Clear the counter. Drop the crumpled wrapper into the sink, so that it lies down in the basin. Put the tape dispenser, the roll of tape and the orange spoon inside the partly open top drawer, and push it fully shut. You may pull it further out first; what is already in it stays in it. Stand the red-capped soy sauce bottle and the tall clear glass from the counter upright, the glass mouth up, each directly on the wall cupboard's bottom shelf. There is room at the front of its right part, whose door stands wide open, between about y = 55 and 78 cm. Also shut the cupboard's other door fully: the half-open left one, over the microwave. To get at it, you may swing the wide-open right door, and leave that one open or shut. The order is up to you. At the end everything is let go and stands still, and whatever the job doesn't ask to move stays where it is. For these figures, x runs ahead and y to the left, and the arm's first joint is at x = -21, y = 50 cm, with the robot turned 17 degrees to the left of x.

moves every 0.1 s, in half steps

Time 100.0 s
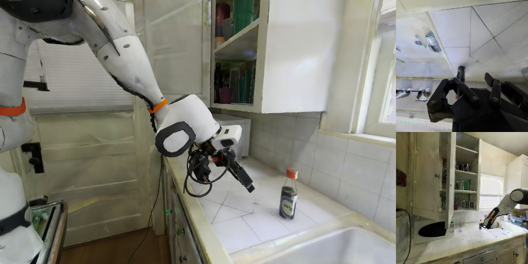C511 R544572372560579512478501598075e423456347

R556520508504502492500
R562518508506502490500
R568516508506502488500
R554520510506502492500
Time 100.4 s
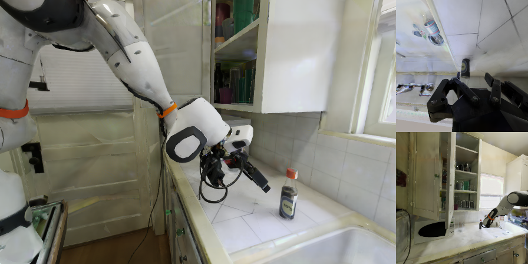C511 R555570369566574512480502598075e428460347

R546522512504502494500
R538524518504502496500
R534522520504500496500
R528522518504500498500
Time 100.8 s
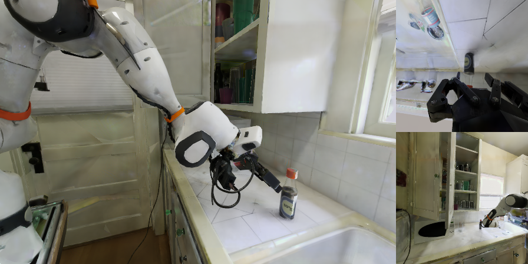C511 R563570368571570511482502598075e433464347

R522524516504500498500
R516524516
R510526520504500500500
R508526522
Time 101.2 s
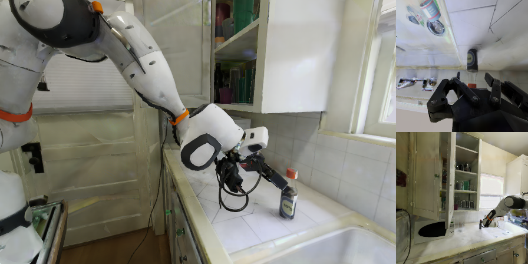C511 R568569367573567511483502598075e435466346

R506526524506500502500
R506524522
R500526522
R494526524
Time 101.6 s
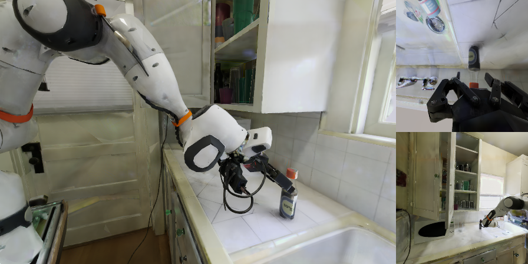C511 R570569366574566511483502599075e437468346

R488528526504498504500
R486528528504498504500
R484528530504498506500
R486524524504498506500
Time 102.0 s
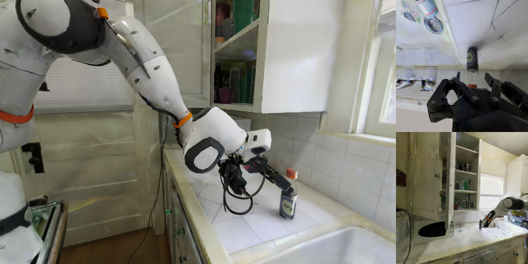C511 R570571368574567512483501598075e438469346

R488516514
R492508504
R494502498
R496500496
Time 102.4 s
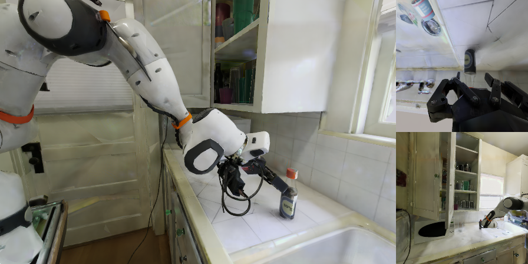C511 R569572370573567513482500598075e438469346

R496500498
R496500500
R496500502
R494500502
R496500500
R496500500
R496500500
R496500500
R518520504
R540538508
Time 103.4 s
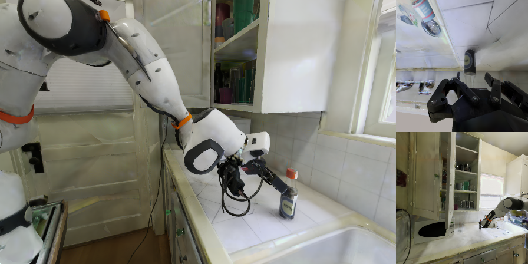C511 R569573370572568513482500598075e439470346

R544540508
R560546510
R568550512
R568546512
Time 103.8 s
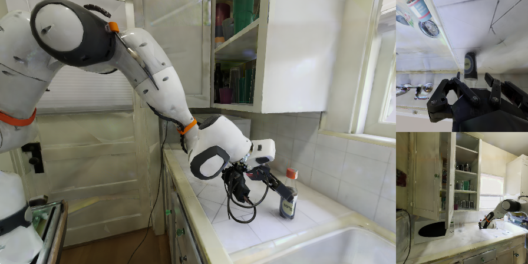C511 R573579370571569513482499598075e442474346

R566542512
R556532510
R548526510
R538516508498500496460
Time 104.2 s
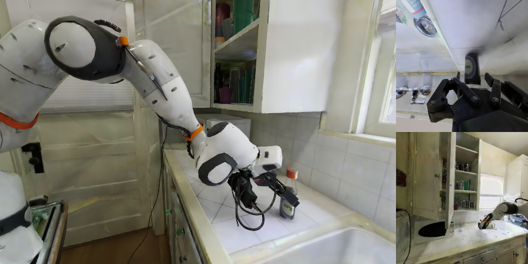C511 R578583371571569513483499598074e446480347

R530510508498500496460
R524508506498500496460
R522506506498500496460
R520506506498500496460
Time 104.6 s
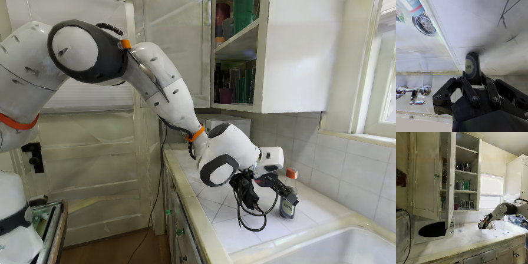C511 R580583371572568513483499598047e447481347

R518506506498500496460
R516506504498500498460
R512506504498500498460
R508508502
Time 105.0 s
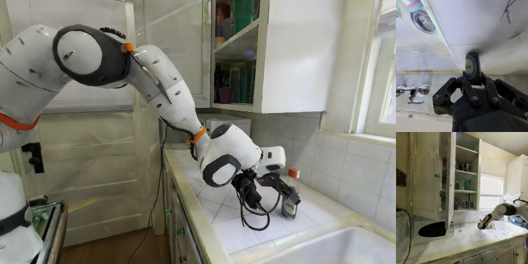C511 R582583372573567513482500598047e448483348

R502508500
R498508498
R496508498
R480462494
R468418492
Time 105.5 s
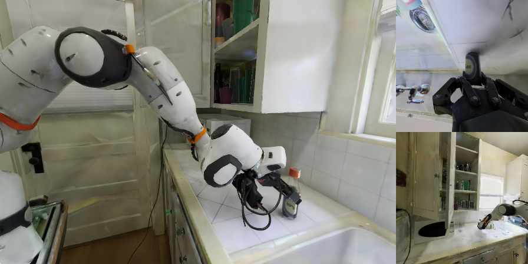C511 R583583372573567513482501598047e448483349

R466418492
R468422492
R470436494
R472450494
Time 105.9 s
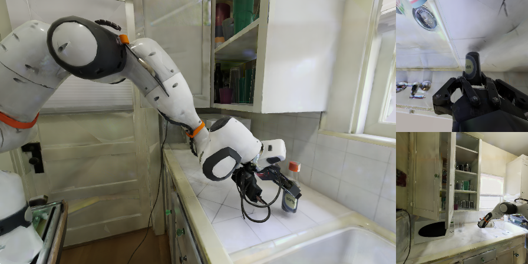C511 R582578372573567513482501598047e446480348

R474460494
R476462494
R480462496
R486464498
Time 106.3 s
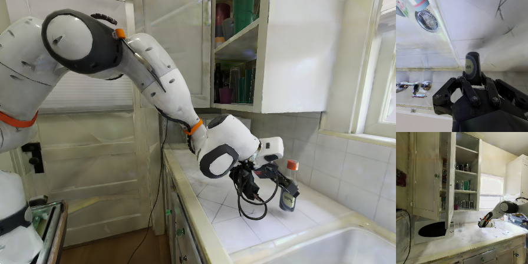C511 R579576371572568513483500598047e444477348

R492472498
R496484500
R500496500
R504504502
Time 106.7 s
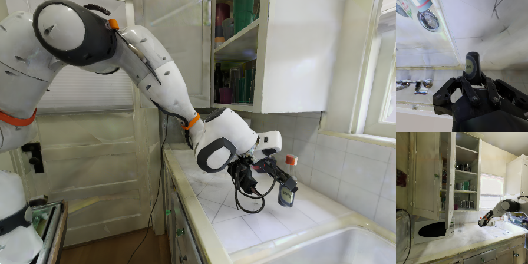C511 R578572371572568513483500598047e442473348

R506506502
R508504502
R508504502
R508504502
R508504502
R508504502
R508502502
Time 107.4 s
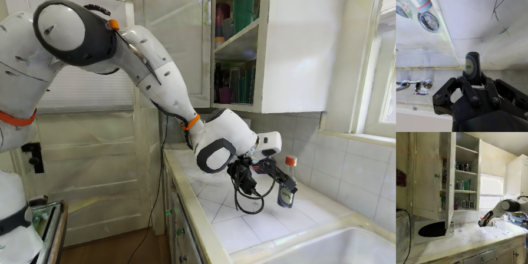C511 R577573371572568513483500598047e442474348

R510500502
R510498502
R510498502
R506498502
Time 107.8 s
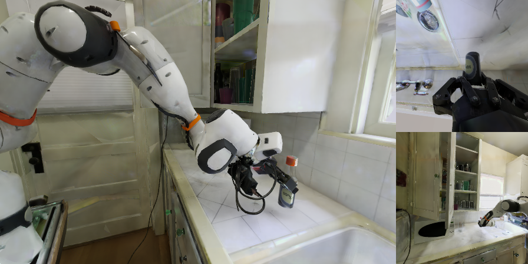C511 R578573371572568513483500599047e442474348

hold
hold
hold
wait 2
R474490516500498502490
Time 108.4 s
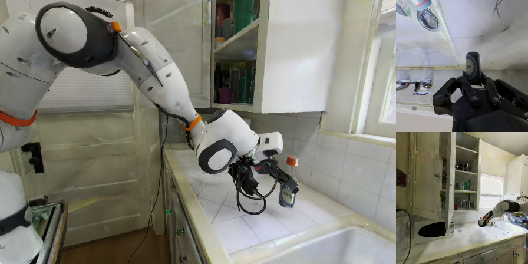C511 R579573371572568513482500598047e442474348

R450482530498498506490
R426474542498496510490
R424472534496498510490
R410468530496498514490
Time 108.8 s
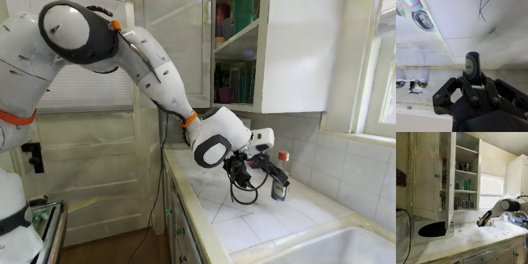C511 R575572378572568514480500598047e440472351

R400466524494498516490
R390466524494498518490
R402470514496500516490
R400466516496500518490
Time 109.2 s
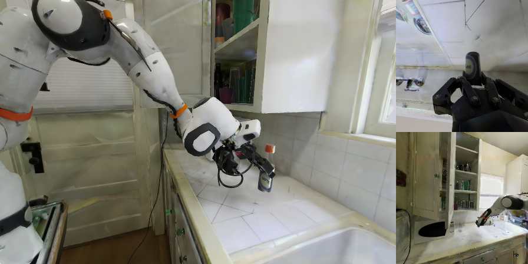C511 R565567386568572514477502597047e431465356

R398464518498500518490
R392458522498500518490
R406464516500502514490
R398442524500502514490
